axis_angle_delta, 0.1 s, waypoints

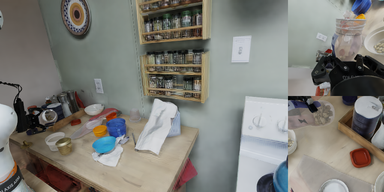R 341 273 130, 95 -15 -29, -33 -40 -86, 72. Camera -97 -643 516, 80 50 -34, 50 -86 -10

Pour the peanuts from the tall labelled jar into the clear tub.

position: -1.0 0.0 0.5; rotation: 0.89 -0.43 -0.15 6.3; gripper: 5.0
